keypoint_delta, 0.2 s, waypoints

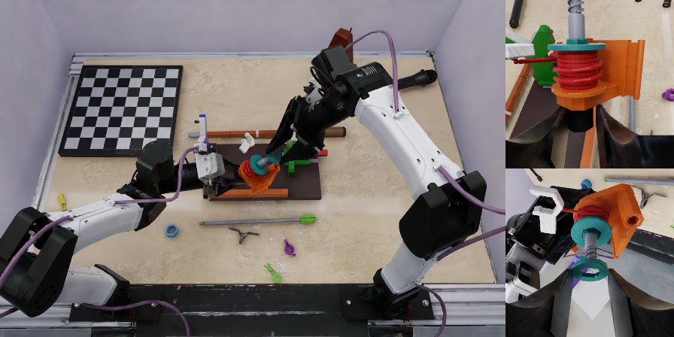R 45 713 422, -65 76 -1, 72 61 -32, 35. L -36 799 417, 97 13 22, 20 17 -96, 25. Camera 957, -1 88 48, 100 1 0

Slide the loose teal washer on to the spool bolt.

R497501499513510496494493504 L500500500498498511503502488
